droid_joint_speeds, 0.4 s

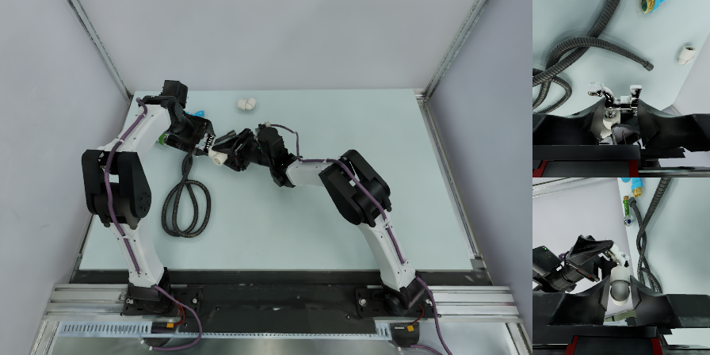R joints 40 134 86 35 -21 92, 409 176 109, 44 87 -22, -21 -14 -97, 38. L joints -5 115 96 -51 5 -73, 447 218 106, 33 -12 -94, 86 -36 35, 57. Camera -124 11 853, 51 2 -86, 1 -100 -2

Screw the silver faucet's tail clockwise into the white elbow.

[0.00, 0.00, 0.00, 0.00, 0.00, 0.00, 1.00, 0.05, -0.30, -0.54, 0.59, 0.12, -0.09, 0.81]
